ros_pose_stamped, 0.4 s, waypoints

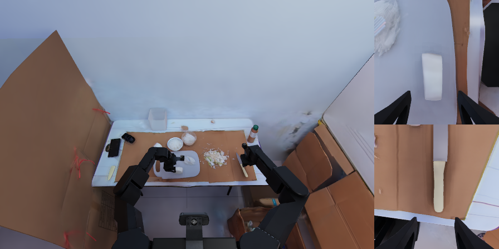R 536 -359 92, 0 0 -100, 18 -98 0, 43. L 528 108 77, -1 -34 -94, -100 0 1, 55. Camera -74 16 1183, 66 1 -75, 0 -100 -1
right_pose: {position: {x: 0.5356, y: -0.3593, z: 0.0922}, orientation: {x: -0.996, y: -0.090, z: -0.001, w: 0.002}}
right_gripper: {position: 0.0426}
left_pose: {position: {x: 0.5282, y: 0.1084, z: 0.0771}, orientation: {x: 0.696, y: -0.697, z: 0.121, w: 0.125}}
left_gripper: {position: 0.0547}

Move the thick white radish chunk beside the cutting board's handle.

right_pose: {position: {x: 0.5351, y: -0.3603, z: 0.0922}, orientation: {x: -0.996, y: -0.089, z: -0.001, w: 0.002}}
right_gripper: {position: 0.0442}
left_pose: {position: {x: 0.5317, y: 0.0924, z: 0.0441}, orientation: {x: 0.698, y: -0.694, z: 0.124, w: 0.125}}
left_gripper: {position: 0.0552}
